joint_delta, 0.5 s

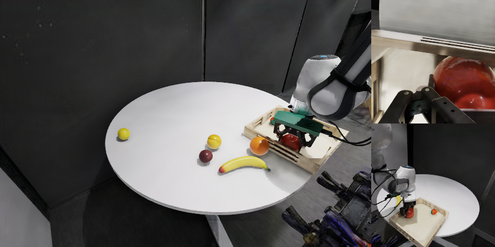R joints -24 23 8 -146 -15 169 78, 428 -103 28, 0 0 -100, 98 19 0, 70. Camera 207 530 533, 68 -46 -57, -58 -81 -4

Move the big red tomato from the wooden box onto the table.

R439399564482562417442460
